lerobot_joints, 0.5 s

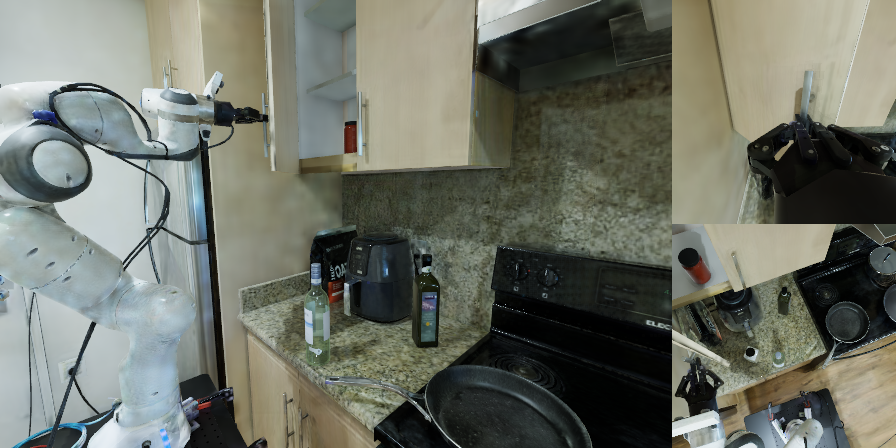R joints 31 -43 8 -120 -68 137 -113, 412 219 763, 100 -6 0, -6 -100 1, 13. Camera -39 -740 550, 61 78 -14, 79 -62 -2
{"j1.pos": 30.5, "j2.pos": -43.1, "j3.pos": 7.5, "j4.pos": -120.0, "j5.pos": -67.6, "j6.pos": 137.4, "j7.pos": -113.1, "grip.pos": 15}

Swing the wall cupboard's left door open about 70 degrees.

{"j1.pos": 28.9, "j2.pos": -38.6, "j3.pos": 20.9, "j4.pos": -113.4, "j5.pos": -65.0, "j6.pos": 126.0, "j7.pos": -108.6, "grip.pos": 0}
